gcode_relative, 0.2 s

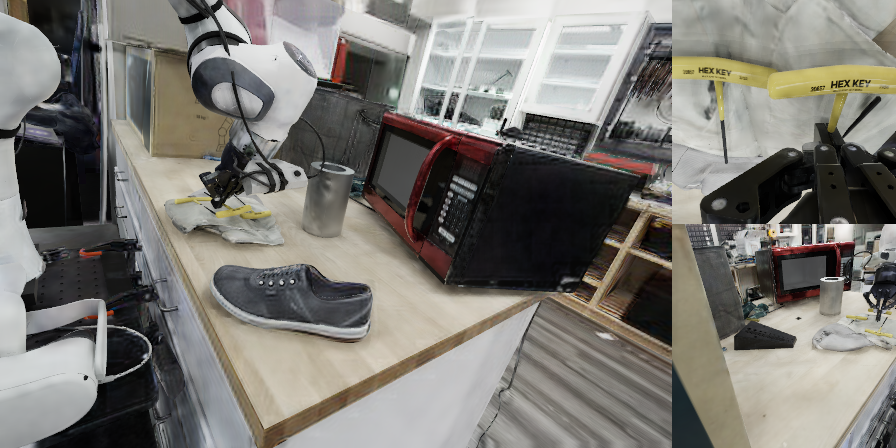R 356 -20 54, -14 50 -86, -96 -27 1, 4. Camera 127 -662 311, 61 70 -37, 78 -59 19

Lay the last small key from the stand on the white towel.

G91 G1 X0.1 Y0.3 Z-3.5 A0.0 B0.0 C0.0 S1.7
